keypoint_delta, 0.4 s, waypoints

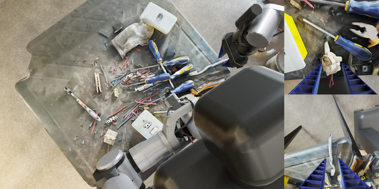R 291 1234 358, -17 98 -6, 34 0 -94, 30. L 144 1242 124, -6 99 10, 84 0 55, 48. Camera 1276, 0 98 19, 100 0 0

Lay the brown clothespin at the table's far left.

R500500500501500496498500504 L490469513502499506500501494
